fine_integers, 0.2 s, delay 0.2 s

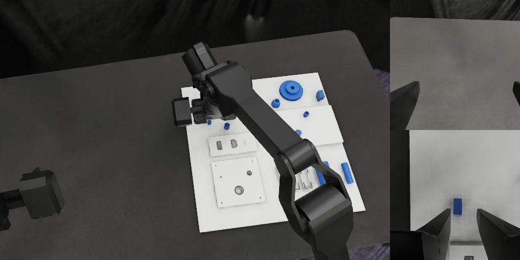R 504 -120 53, 27 -2 -96, -8 -100 0, 25. L 354 253 273, 74 2 -67, 1 -100 -2, 86. Camera 152 -6 757, 41 -8 -91, -22 -98 -1
50439,-12039,5318,30988,-1198,4215,2457,35384,25268,27346,-28516,-23,-12696,8600

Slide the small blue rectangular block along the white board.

50841,-11429,5233,30919,-1745,4183,2434,35385,25267,27352,-28508,-23,-12717,8600
